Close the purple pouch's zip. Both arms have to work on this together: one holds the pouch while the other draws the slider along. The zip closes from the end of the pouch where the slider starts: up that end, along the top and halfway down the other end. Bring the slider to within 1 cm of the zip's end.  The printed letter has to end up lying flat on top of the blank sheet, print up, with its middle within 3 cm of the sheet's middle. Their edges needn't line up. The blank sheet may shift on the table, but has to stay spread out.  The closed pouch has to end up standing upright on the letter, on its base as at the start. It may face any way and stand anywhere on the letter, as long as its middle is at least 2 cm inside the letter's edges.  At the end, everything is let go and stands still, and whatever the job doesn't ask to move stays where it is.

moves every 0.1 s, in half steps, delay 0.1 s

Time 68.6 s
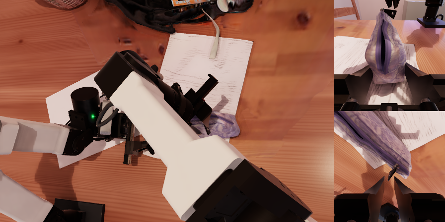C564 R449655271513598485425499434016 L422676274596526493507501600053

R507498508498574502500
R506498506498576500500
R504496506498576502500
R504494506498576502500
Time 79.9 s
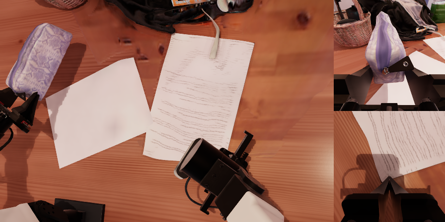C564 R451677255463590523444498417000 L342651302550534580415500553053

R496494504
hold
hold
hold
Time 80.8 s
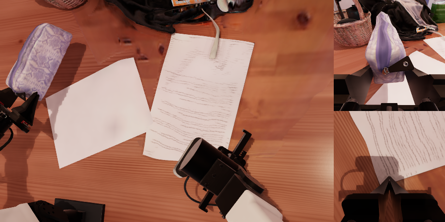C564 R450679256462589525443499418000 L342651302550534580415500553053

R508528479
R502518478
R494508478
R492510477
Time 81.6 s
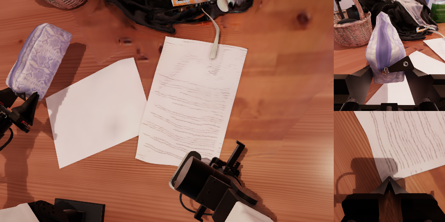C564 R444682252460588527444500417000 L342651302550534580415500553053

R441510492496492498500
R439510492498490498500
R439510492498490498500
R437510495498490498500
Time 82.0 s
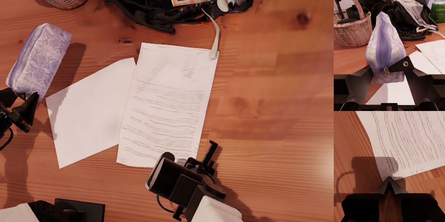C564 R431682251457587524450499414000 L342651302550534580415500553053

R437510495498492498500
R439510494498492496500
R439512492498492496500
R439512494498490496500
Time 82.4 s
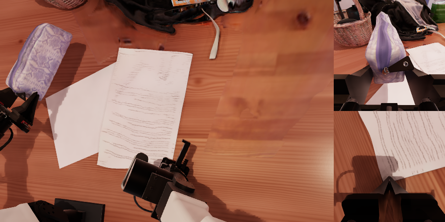C564 R417682251455586522455499411000 L342651302550534580415500553053

R439512494498490498500
R439512494498490498500
R439512494498490496500
R439512494498488496500
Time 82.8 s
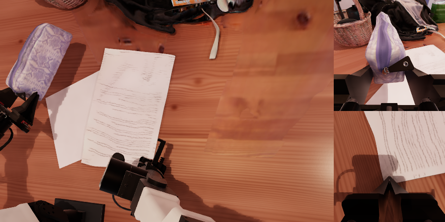C564 R404682252453586521459499409000 L342651302550534580415500553053

R439512494498488496500
R465514493498492496500
R471514492498492496500
R467514494500492496500
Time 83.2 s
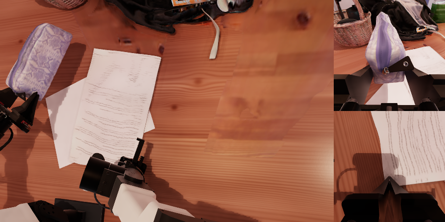C564 R393682252451585518463499407000 L342651302550534580415500553053

R464514495500492496500
R481514493498494496500
R488514495498496496500
R488514495498496496500
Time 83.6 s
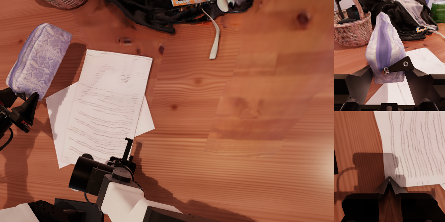C564 R386682252450585517466499406000 L342651302550534580415500553053

R486514495498496496500
R487514493498496494500
R490514495498496494500
R492516495500494496500
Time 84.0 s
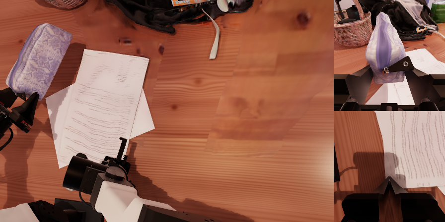C564 R383682252450585517467499406000 L342651302550534580415500553053

R492516495500494496500
R492514495
R498516494
R504516494
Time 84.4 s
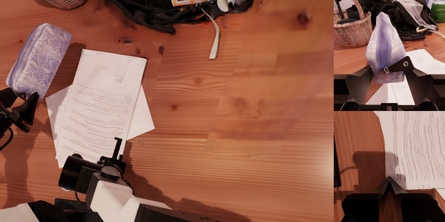C564 R380682252449585516469500405000 L342651302550534580415500553053

R506514494
R506516494
R506516494
R506514494
R506514496
R506512496
R506510496
R506510496
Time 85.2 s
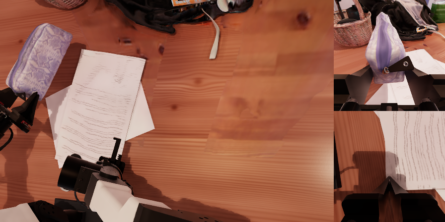C564 R379682252449585516470500405000 L342651302550534580415500553053

R506510496
R506510496
R506508496
R506508496
R506508496
R506508496
R506508498
R506508498
R506508496
R506508496
R498498502
R491486509
R492464507
R497440508
R523434512502506506500 L513512491500502498490
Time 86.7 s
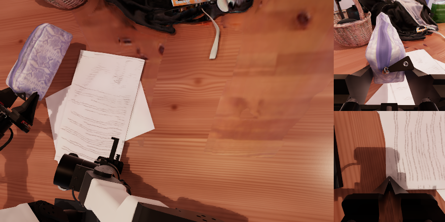C564 R380682251453588513471499404000 L342651302550534580415500553053

R542428521507510512500 L527524482500506498490
R554432526509514515500 L536530475500508498490
R530444526509512515500 L527516484504506500490
R528444526509512515500 L527514484504506500490
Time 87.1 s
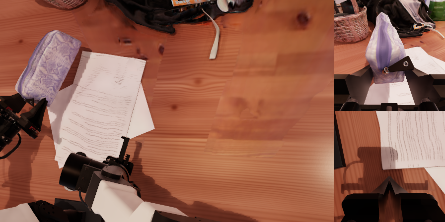C564 R390676251455588514468498405000 L346656299551535578416502554053

R540442527509514515500 L533518482506508500490
R554436530509516515500 L538526475504508498490
R530444528509514515500 L527516484504506500490
R530444528509512515500 L527514486504506500490
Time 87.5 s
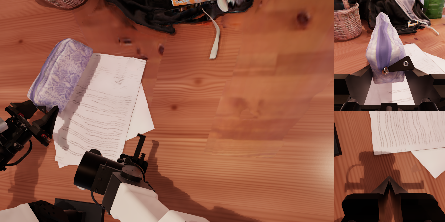C564 R401671253454587517463499407000 L351661295554534577417502556053

R542444527509514515500 L533520482504508500490
R556436530509516517500 L536526475504508498490
R532444526509512515500 L527516484504506498490
R532446526509512513500 L525514486506506500490
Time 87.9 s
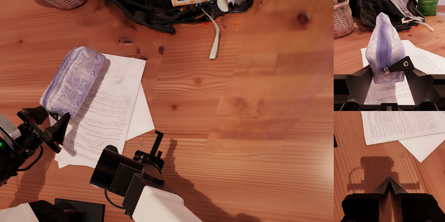C564 R412666254452585521458498409000 L356665291556534576419501559053

R546446525511514513500 L527518484506508500490
R560440526511516515500 L532522478504508498490
R538448523509512513500 L523512486504506498490
R538448525509512511500 L514508493504504500490
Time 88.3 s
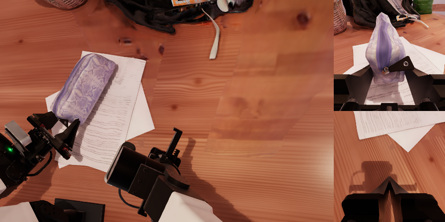C564 R422662256451584525453499412000 L361669288558532575421501561053

R550446524509514513500 L510508497
R562442523511514513500 L510512495
R540452521509510511500 L508508497
R534454520509510511500 L504508498
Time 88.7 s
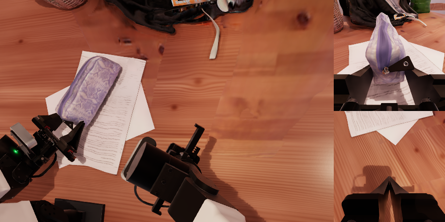C564 R432657257451582529447499415000 L362671287559532574422500562053

R533456518509508511500 L504508498
R534454520511508511500 L504506498
R525458518511508509500 L502504500
R521460516509508509500 L502504500
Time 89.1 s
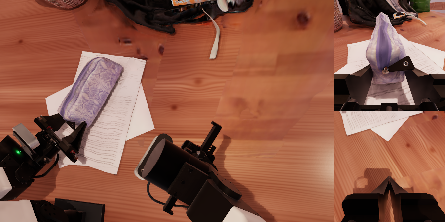C564 R440654258451581532444498417000 L363673287559531574422500562053

R517462517509506509500 L502504498
R513464517509506509500 L502502498
R509466517511504509500 L502502498
R503468516511504509500
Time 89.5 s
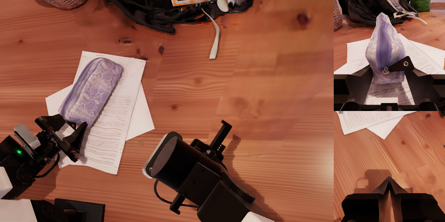C564 R444652259451581533442498419000 L362674287559532574422500562053

R499470514509504509500 L504506500
R495470514509504509500 L504512500
R495470514509502509500 L504514498
R495470514509502509500 L502510498
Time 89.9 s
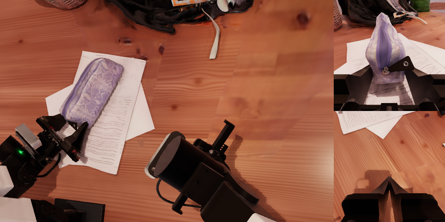C564 R445652259451581533442498419000 L363675287560530574422499563053

R495470514511504509500 L502506498
R493476513509502507500 L502506496
R495484510506502504500 L502506496
R496492506 L502506498
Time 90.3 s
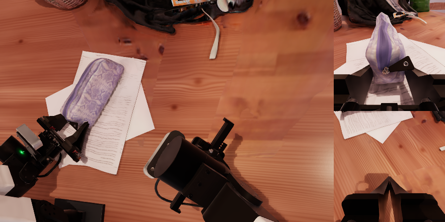C564 R444649260449578536441498419000 L363675287560530574422499563053

R500496504 L502506498
L502504498
L500504498
L500504498
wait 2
L498502500498500500528
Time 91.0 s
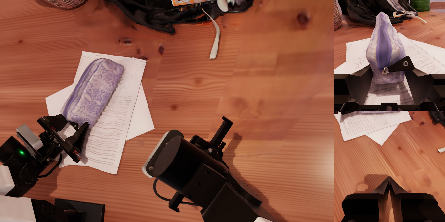C564 R444648261449578537441499420000 L363675287560530574422499563053

L498502500498500500528
L500500500500500500523
L500494504504502500506
L500494502
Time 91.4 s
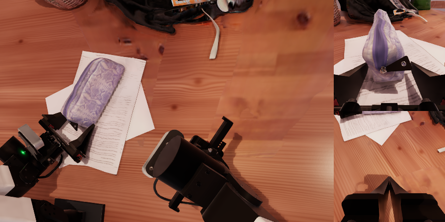C564 R444648261449578537441499420000 L363676287559532574422501562079

L502496500
L502496500
L493480492
L485464483
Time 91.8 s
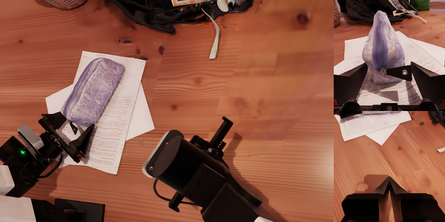C564 R444648261449578537441499420000 L363675287560531574422500563080

L486458475
L490462471
L490458471
L490454471
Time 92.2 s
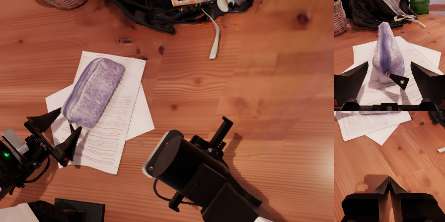C564 R444648261449578537441499420000 L359667284559531575422499562080

L494442474
L497430480
L499420484
L501418484
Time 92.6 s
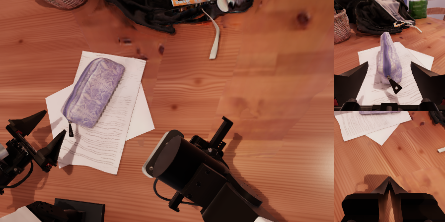C564 R444648261449578537441499420000 L356655281559532574422498563080

L499418484
L499418484
L501448488
L506478494
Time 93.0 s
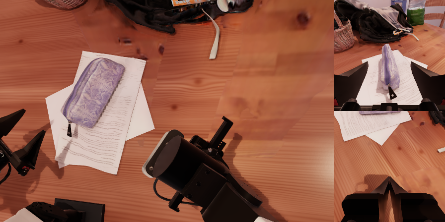C564 R444648261449578537441499420000 L355641279559531574422499563080

L504496498
hold
hold
hold
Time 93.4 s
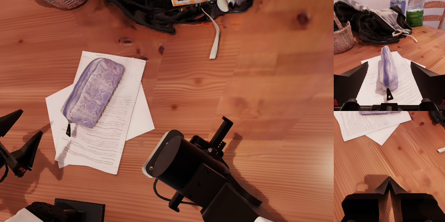C564 R444648261449578537441499420000 L355640278560531574422500563080

hold
hold
hold
hold
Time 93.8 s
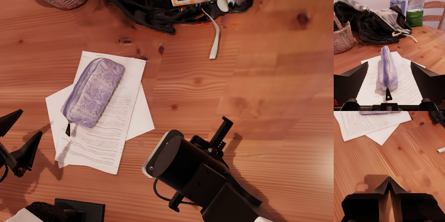C564 R444648261449578537441499420000 L355640278560531574422500563080

hold
hold
hold
hold
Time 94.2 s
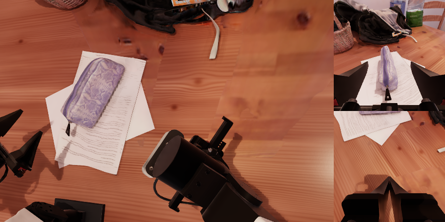C564 R444648261449578537441499420000 L355640278560531574422500563080

hold
hold
hold
hold
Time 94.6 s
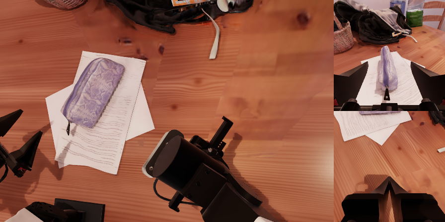C564 R444648261449578537441499420000 L355640278560531574422500563080

hold
hold
hold
hold
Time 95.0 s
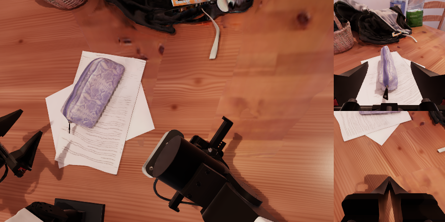C564 R444648261449578537441499420000 L355640278560531574422500563080

hold
hold
hold
hold
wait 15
done
